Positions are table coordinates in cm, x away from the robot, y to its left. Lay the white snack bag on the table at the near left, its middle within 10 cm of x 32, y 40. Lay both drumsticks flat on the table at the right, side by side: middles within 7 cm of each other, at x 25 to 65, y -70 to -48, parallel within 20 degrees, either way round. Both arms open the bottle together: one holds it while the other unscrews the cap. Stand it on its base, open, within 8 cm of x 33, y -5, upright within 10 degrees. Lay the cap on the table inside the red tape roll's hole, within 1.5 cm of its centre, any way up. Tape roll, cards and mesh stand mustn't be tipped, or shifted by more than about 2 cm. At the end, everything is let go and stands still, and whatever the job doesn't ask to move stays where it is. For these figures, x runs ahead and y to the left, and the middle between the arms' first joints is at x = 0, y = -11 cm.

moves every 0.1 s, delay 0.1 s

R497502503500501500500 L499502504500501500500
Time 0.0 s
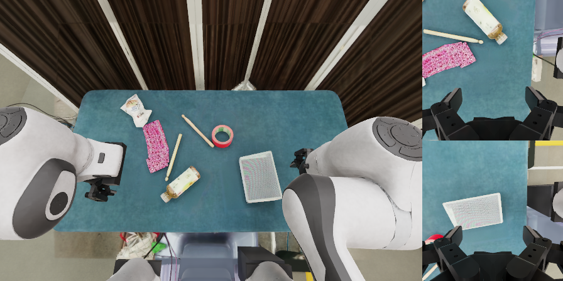C569 R559640274501600498494498400085e553554158 L431640278500600499498499400085e429554161

R493504507500502500500 L498504508500502500500
R479511520500506500500 L494511525500507500500
R468517531500510500500 L490517539500511500500
R459523540500512500460 L488523551500512500500
R458525542500513500460 L488525552499513500500
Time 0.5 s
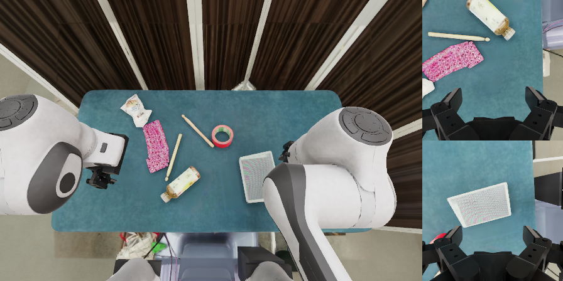C569 R550645282501600498484498401083e552551168 L428645289500600500487500401085e428550173

R458525543500513501460 L488524552500514500500
R457527542500513500463 L488525551500514500500
R458529542500513500472 L488528551500513500500
R459530541501513500480 L489529550500513500500
R461530541501512500489 L489530551500513499500
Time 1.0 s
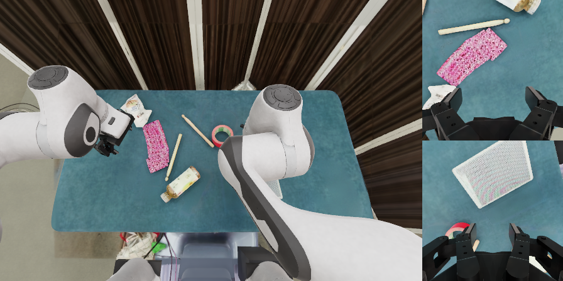C569 R528659303500600499461499408042e549548197 L422659315499600499462499407085e428548205

R462531540500512499500 L489530550500513499500
R460533540500512499500 L489531549500513499500
R460534541500512500500 L489532549500513500500
R462536539500512500500 L489533547500512500500
R463536539500512499500 L489534548500512500500
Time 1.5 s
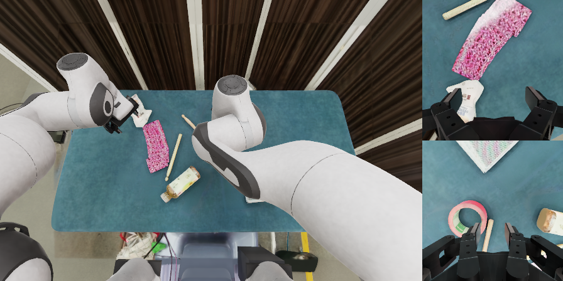C569 R507677323499600499441499419036e546556227 L416675339499600500441499419085e428558234

R463537539501511499500 L489535547500510499500
R463537539501510499500 L489536547500509499500
R466537537500507499500 L491535544500507499500
R468537535500504499500 L492534542499505499500
R476532526 L494529531499503499500
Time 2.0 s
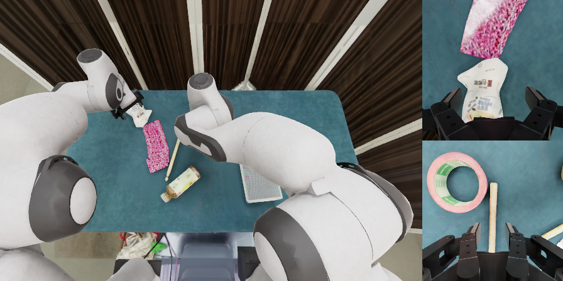C569 R488696341500600500428500430036e539574250 L410693362500600500429500430085e426575256

R484527518500502500500 L496525522500502500500
R495515508 L499515508
R499508504 L501508503
R500502501 L500502500
hold
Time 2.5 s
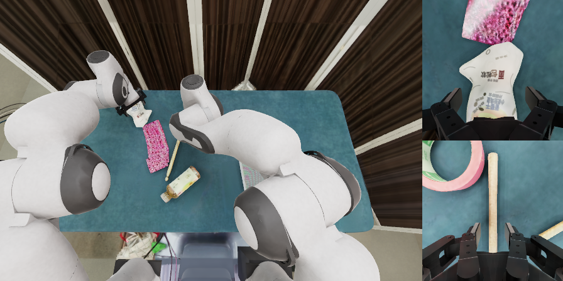C569 R483706347499600500427499432036e534585257 L409702369500600500427500431085e424586264

hold
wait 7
R500504500 L499506502
R499507501 L499511503
R499513501 L498521504
R499516501 L498525504
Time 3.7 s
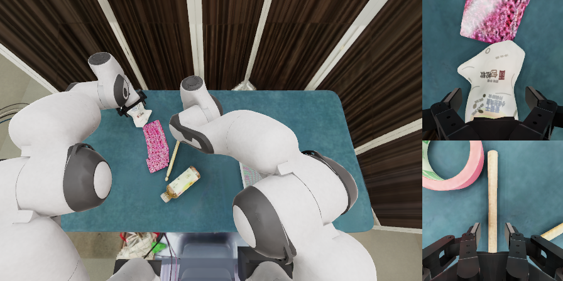C569 R482709348499600500427499432036e533587258 L409707370500600500427500431085e424588265

R499515501 L499523503
R499512501 L500519502
R500505501 L500509501
R500502500 L500504501
R500501500500500499464 L500501501500500500460
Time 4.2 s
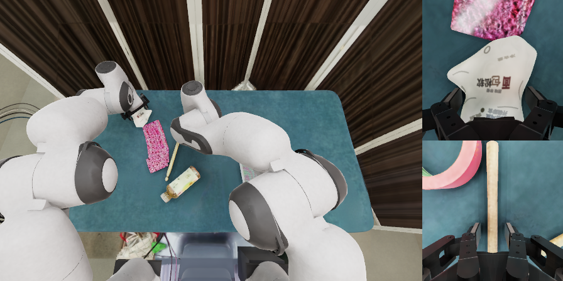C569 R482714348499600500427499432036e532590260 L408715370500600500427500431085e423594268

R500501500500500499464 L500501500500500500460
R500501500500500500467 L500501500500500500460
R501500500500500500476 L500500500500500500460
R501500500500500500484 L500501499499500500460
R500500499500500500484 L501502499499500500460
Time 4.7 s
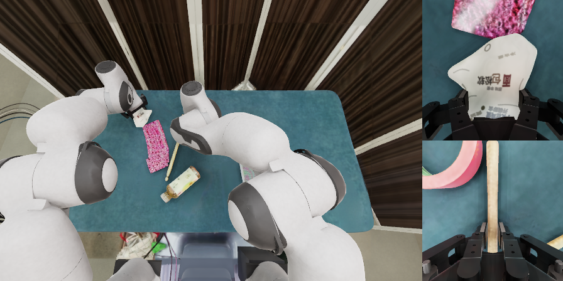C569 R482714348500600500427500432016e532590260 L408715371500600500427500431058e423594268

R500500499500500500484 L501502499499500500460
L501502499500500500460
L500502499
L500502499
R500494500 L501498499
R500489500 L501494499
R501468500 L498481493
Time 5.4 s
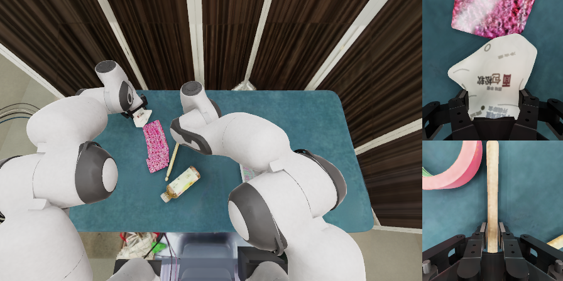C569 R482713348500600500427500432016e532588259 L408715371500600500427500431057e423593268

R501452499 L495468487
R518448490499503500490 L488468472
R533456481499506500490 L484479461
R551478472500509501490 L482491455
R556488469501511501490 L483491457
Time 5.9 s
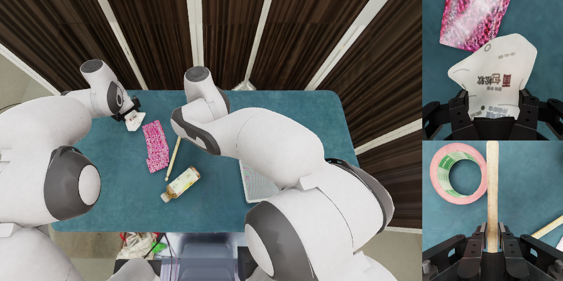C569 R491692344501600500423500437016e538574249 L403705359500600499427499431057e422580260

R557494467500511501490 L484489458
R556492468500511501490 L483490457
R555489470500511501490 L482493457
R556489469501510500490 L482494457
R556490469501510500490 L483494457
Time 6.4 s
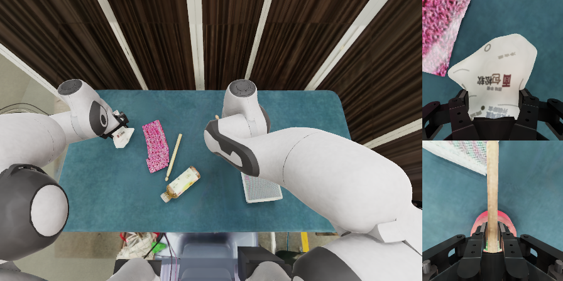C569 R524687326500600500410500455016e548558232 L393701335500600499427500431057e419567246

R555490469500510500490 L483495457
R556490470500510501490 L483496457
R556491471500511501490 L482497457
R556493470501511501490 L483498457
R556494469501510500490 L482499457
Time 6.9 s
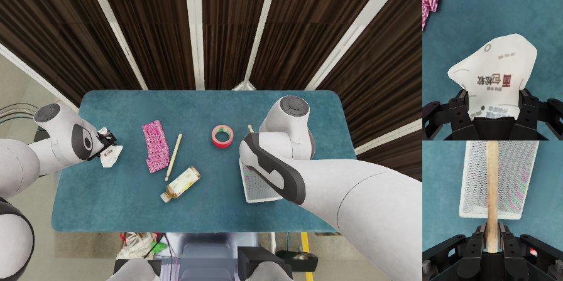C569 R551683311500600500404500473016e554551217 L385700315500600499427500431057e417559236

R556499470501510500490 L483500457
R556504470500510500490 L483501457
R555515472500510500490 L483502458
R553522473500510500490 L482503458
R552528474501508500490 L482504458
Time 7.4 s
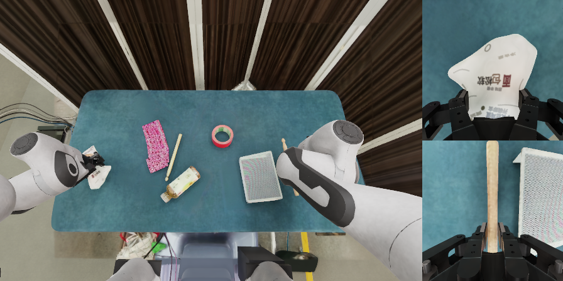C569 R580686295500600500400500492016e559549209 L376702293500600499427499431057e415555226

R551532476501507500490 L483505458
R546533478500504500490 L485508462
R541533481 L486511466
R526534490 L490516478
R516535496 L494521487
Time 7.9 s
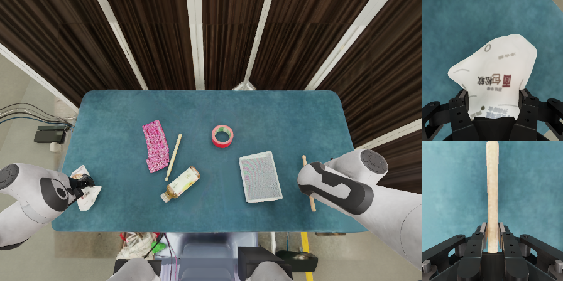C569 R603702282500600499400500500016e566552218 L368707273500600500427500431057e412554222

R504529501 L498520497
R502520503 L499515500
R502509503 L498505502
R501504502 L499502502
R501502502501500500517 L499500501500500500528
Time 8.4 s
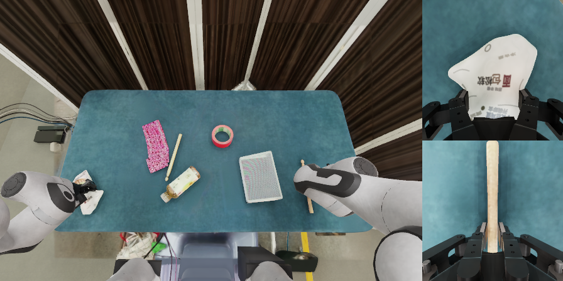C569 R606713281500600499400500500016e571558229 L367714271500600500427500432057e408557228

R501501502501500500517 L499501501500500500528
R501501501500500500517 L499500501500500500528
R501501501500500500510 L499499500500500500520
L499499500500500500511
hold
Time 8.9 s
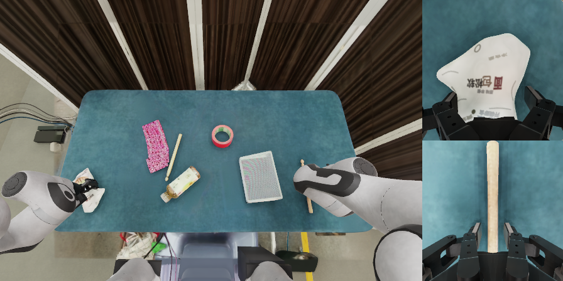C569 R606714282500600500400500500033e571558229 L367715271500600500427500432084e408557228

hold
hold
hold
hold
hold
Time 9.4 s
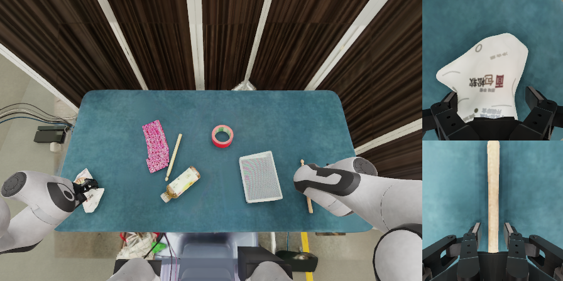C569 R606714282500600500400500500033e571558228 L367715271500600500427500432085e408557227

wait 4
R500495500 L500495500
R500491500 L500490500
R506474494 L509475505500503500500
R513461487 L519463509500506500500
R527457475 L539469518500512500500
R536464469 L550483522500516500500
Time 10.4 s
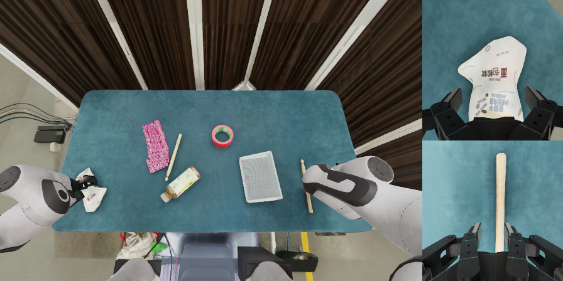C569 R610703279500600501400500500033e569553219 L372703274500600500422500438085e414552220

R542472465 L557497527500518500460
R542472466 L556495529500518500460
R540472466 L553492528500518500460
R542475466 L553493527500518500465
R543479465 L555497528500518500474
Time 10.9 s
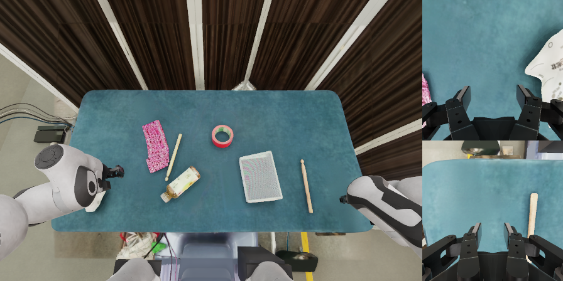C569 R632688262500600501400500500033e568549202 L401699287500600500405500468057e423550216

R543480466 L555499527500518500484
R542481466 L554502528499518500493
R541483467 L554503529500519500500
R532488474 L555505530500518500500
R525493480 L555507529500517500500
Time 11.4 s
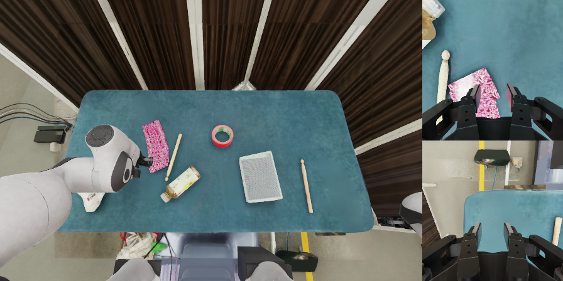C569 R654678245501600501400501500033e569548196 L430698301500600500400500503036e429552222

R512497491 L552510528499513500500
R507498495 L549511527499509500500
L537514521500505500500
L527516515500503500500
L511514507
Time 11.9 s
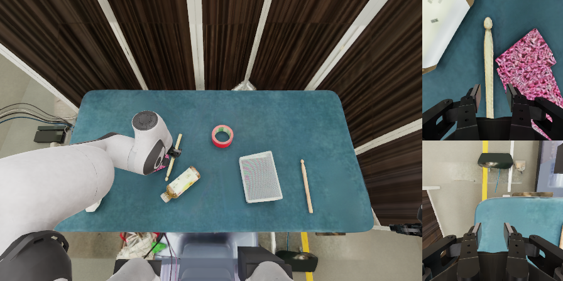C569 R659677241501600500400501500033e571549197 L454703313500600500402500522036e434558235

L503509504
L499504501
L500502501
L501502501
L501501501
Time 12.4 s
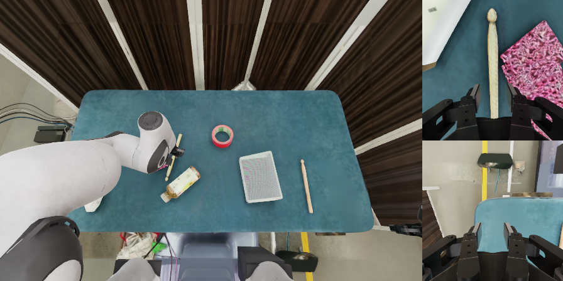C569 R659677241500600500400500500033e571549197 L456706314500600500403500522036e435560238

L501501501
L501501501
L501502501
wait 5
L500505500
L499511500
L499518501
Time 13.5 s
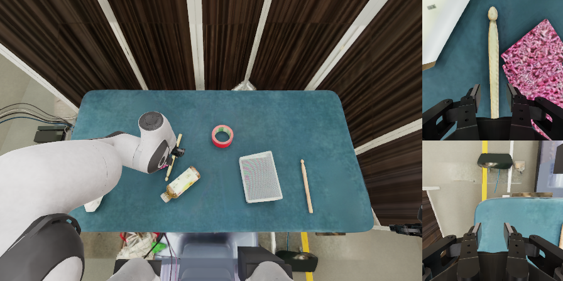C569 R659677241500600500400500500033e571549197 L456707314500600500402500522036e435560239

L499520502
L500513502
L500506501
L499500501500500500464
L499500500500500500464
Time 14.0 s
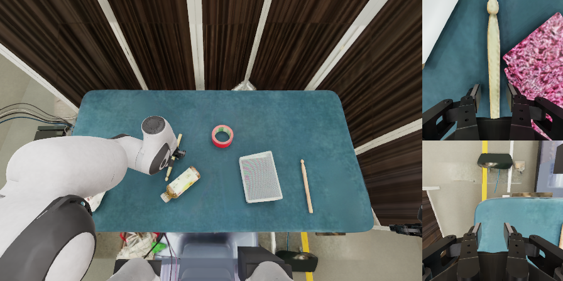C569 R659677241500600500400500500033e571549197 L456714315500600500402500522034e435564244

L499500500500500500467
L500500500500501500477
L500501500500501500484
L500501500500500500484
L500495500500500500484
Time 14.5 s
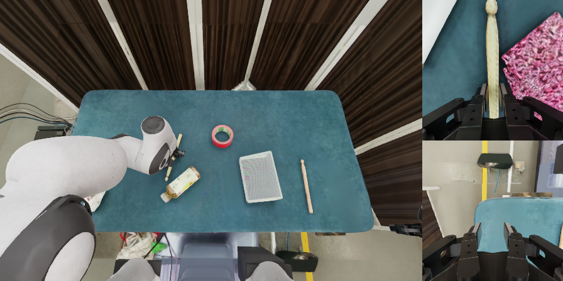C569 R659677241500600500400500500033e571549197 L456714315500600500403500523016e435563243

L500490500
L502469499
L504452497
L517442493500499500490
L529444490
L547459487499498500490
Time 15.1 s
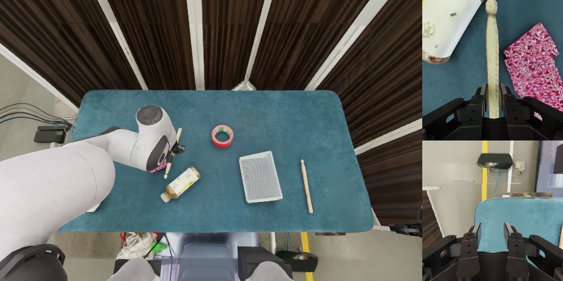C569 R659677241500600500400500500033e571549197 L460694314500600501402500522016e435556231

L553468486499497500490
L558483485499497500490
L560491485500496500490
L561495485500496501490
L562495486500497501490
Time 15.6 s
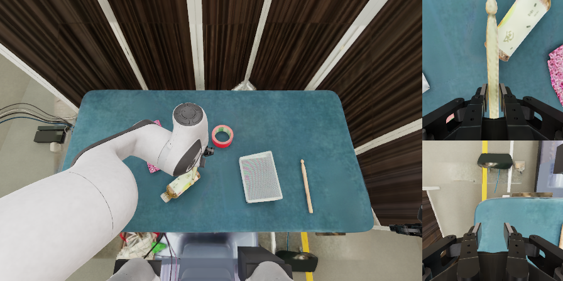C569 R659677241500600500400500500033e571549197 L489682306500600500401500516016e441553222

L561494486500497500490
L561494487500497500490
L561495486500497501490
L562495487499497501490
L562495487500497501490
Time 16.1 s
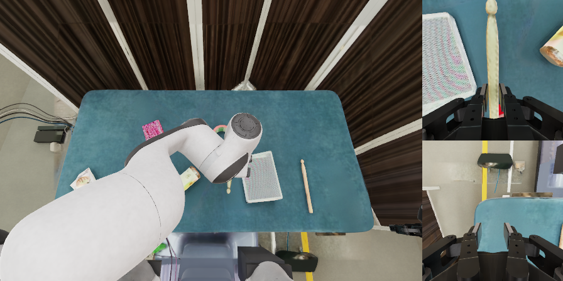C569 R659677241500600500400500500033e571549197 L522680298500600500401500511016e449556226

L561494488500496501490
L562495487500496501490
L562495487500497500490
L561499488500497500490
L561503487500497501490
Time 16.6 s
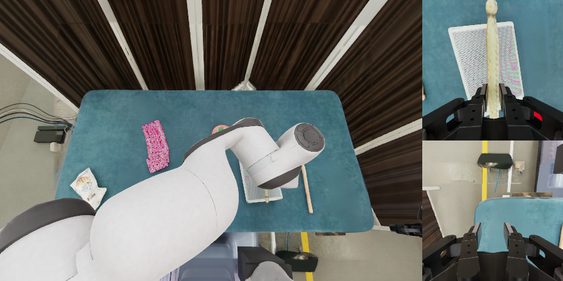C569 R659677241500600500400500500033e571549197 L557677290501600500400501504016e464567234

L560513487500497501490
L559521489500497501490
L554532491
L551537492
L539543494
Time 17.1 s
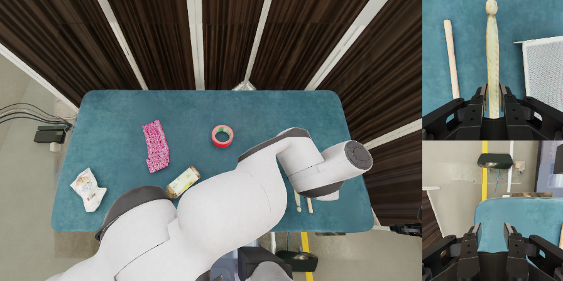C569 R659677241500600500400500500033e571549197 L584688283500600499400500501016e480582238

L529546496
L514542500
L508537502
L502525502
L502518502
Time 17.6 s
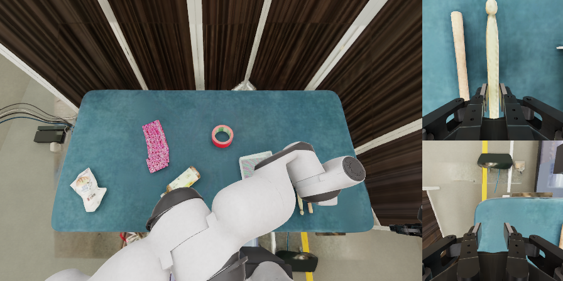C569 R659677241500600500400500500033e571549197 L594710281500600499400500500016e491601240

L501508501
L501504500
L501500501501500500517
L500500501501500500517
L500500501500500500517
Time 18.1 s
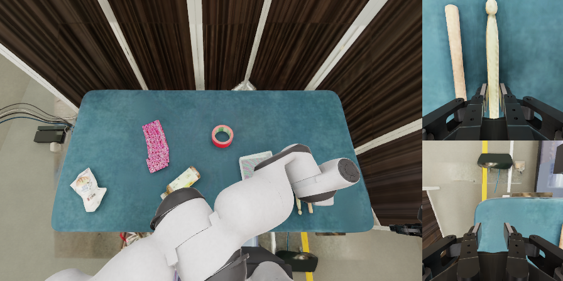C569 R659677241500600500400500500033e571549197 L594714281500600500400500500020e492603240

L500500500500500500509
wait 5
L500495500
L500489500
L495468500500497500500
L489451499499494500500
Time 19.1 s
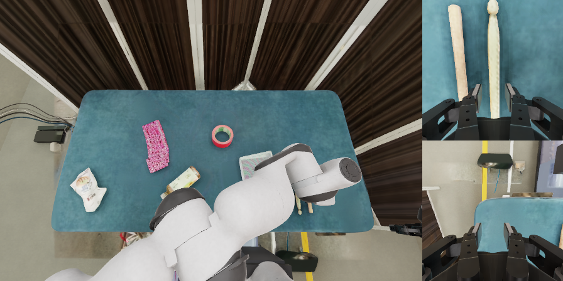C569 R659677241500600500400500500033e571549197 L594711281500600500400500499033e491600240

L470442499497485500500
L456447499495477500500
L441466499495470499500
L437478497495466497500
L432493495495463496540
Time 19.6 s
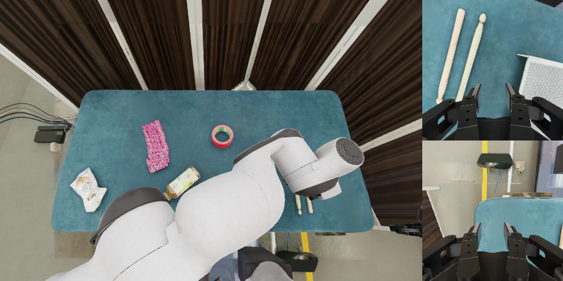C569 R659677241500600500400500500033e571549197 L572686282503600493411499455033e474575235

L430499497495462496540
L430503499496462495540
L432502498497463494540
L432502497498462494531
L432502497498462494522
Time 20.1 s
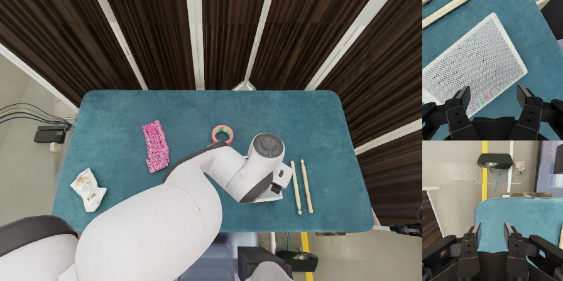C569 R659677241500600500400500500033e571549197 L536686282517598492463499407072e455557224

L433503498500463494513
L432503498501463494500
L432503498501462494500
L432502498502462493500
L432504499503465494500
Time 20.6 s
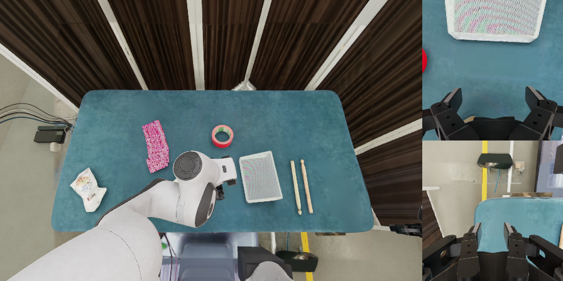C569 R659677241500600500400500500033e571549197 L505687283528596507527499404085e443550211

L432505499503467495500
L437508499502477497500
L441511500502488498500
L462520500501495499500
L480527501
